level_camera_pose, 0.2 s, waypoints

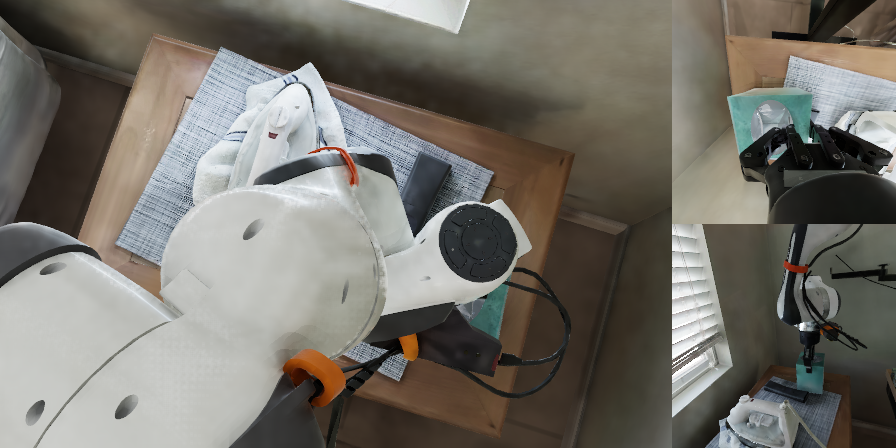R 109 1021 106, -4 100 0, -97 -4 24, 26. Camera 1142, 0 98 17, 100 0 0
R527755276496600500403496524026

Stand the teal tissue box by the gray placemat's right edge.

R531757277500600500403500523025
